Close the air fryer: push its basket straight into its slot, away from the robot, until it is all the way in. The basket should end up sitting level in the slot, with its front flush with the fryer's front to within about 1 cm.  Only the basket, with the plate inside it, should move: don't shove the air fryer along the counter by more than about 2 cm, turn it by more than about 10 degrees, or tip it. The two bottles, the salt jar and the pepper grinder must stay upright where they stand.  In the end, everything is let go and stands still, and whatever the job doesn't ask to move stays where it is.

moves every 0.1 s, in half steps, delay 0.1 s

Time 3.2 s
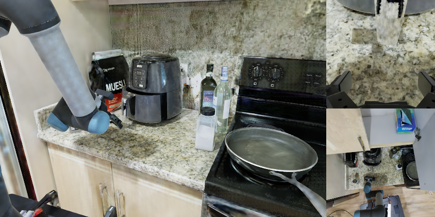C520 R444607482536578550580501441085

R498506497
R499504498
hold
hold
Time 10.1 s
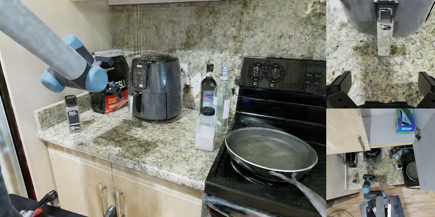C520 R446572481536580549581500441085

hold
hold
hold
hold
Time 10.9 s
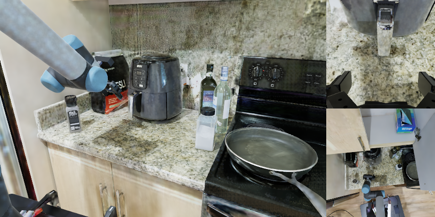C520 R446572481536580549581500441085

hold
hold
hold
hold
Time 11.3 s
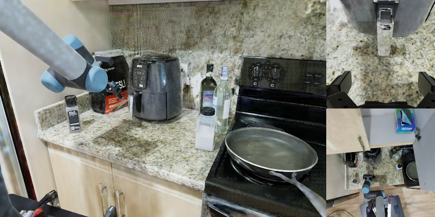C520 R446572481536580549581500441085

done
